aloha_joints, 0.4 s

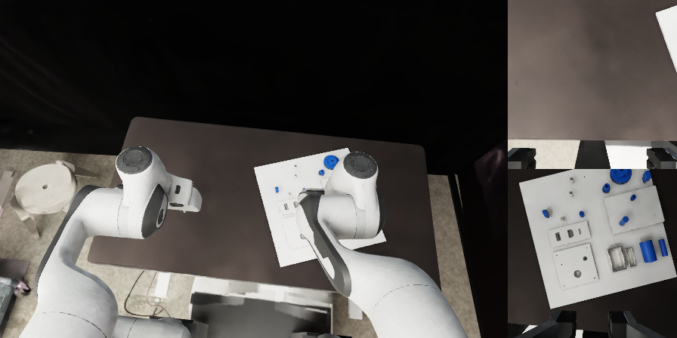R joints 4 -24 4 -153 1 130 48, 383 -197 278, 2 -1 -100, 7 -100 1, 23. L joints -1 -38 1 -159 0 121 46, 332 253 310, 1 0 -100, -1 -100 0, 78. Camera 40 1 1189, 44 3 -90, 10 -100 1
[-0.010, -0.672, 0.017, -2.773, 0.007, 2.114, 0.796, 1.00, 0.074, -0.420, 0.069, -2.677, 0.023, 2.268, 0.833, 0.29]

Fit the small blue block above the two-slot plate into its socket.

[-0.010, -0.672, 0.017, -2.773, 0.007, 2.114, 0.796, 1.00, 0.104, -0.238, 0.101, -2.591, 0.028, 2.362, 0.831, 0.30]
